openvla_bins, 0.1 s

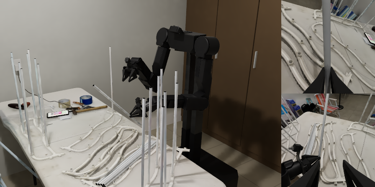R -90 -86 1867, -36 75 -56, -89 -10 44, 42. L -60 137 1832, -88 48 2, -33 -64 70, 10. Camera 921, 0 -94 -34

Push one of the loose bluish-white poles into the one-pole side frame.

132 119 125 126 128 129 107 127 122 135 124 130 138 0
